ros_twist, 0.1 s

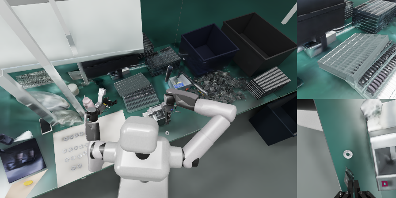R 305 -138 191, -15 -3 -99, 97 21 -15, 2. L 469 304 152, 79 -25 -56, -29 -96 2, 70. Camera -176 -31 1298, 51 3 -86, 8 -100 1

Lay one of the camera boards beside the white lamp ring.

right_twist: {linear: {x: -0.059, y: -0.115, z: -0.049}, angular: {x: -0.02, y: 0.38, z: -0.67}}
right_gripper: {position: 0.000}
left_twist: {linear: {x: 0.000, y: 0.000, z: 0.000}, angular: {x: 0.00, y: 0.00, z: 0.00}}
left_gripper: {position: 0.070}
